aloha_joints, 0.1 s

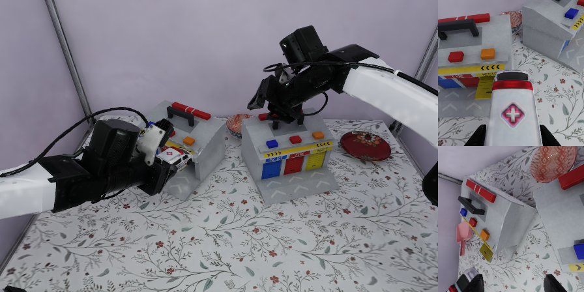R joints 35 124 129 -52 -9 47, 445 -48 257, 47 52 -71, 3 -82 -58, 51. L joints -38 72 46 -8 -8 2, 313 178 192, 73 -40 -55, -54 -83 -12, 44. Camera -173 39 657, 77 2 -64, 2 -100 -1
[-0.669, 1.261, 0.802, -0.143, -0.145, 0.031, 0.46, 0.611, 2.157, 2.246, -0.911, -0.158, 0.815, 0.53]

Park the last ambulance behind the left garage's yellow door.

[-0.497, 1.097, 0.567, -0.054, 0.045, 0.053, 0.00, 0.615, 2.211, 2.207, -0.599, -0.124, 0.606, 0.53]
